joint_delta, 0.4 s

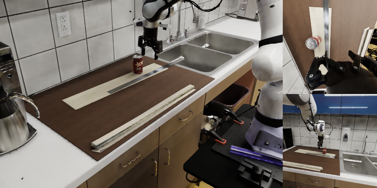R joints -25 30 18 -97 -9 125 -94, 662 -103 332, 0 3 -100, -100 4 0, 86. Camera -171 959 881, 56 -67 -50, -77 -64 0

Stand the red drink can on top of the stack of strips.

R543638477742466400502501
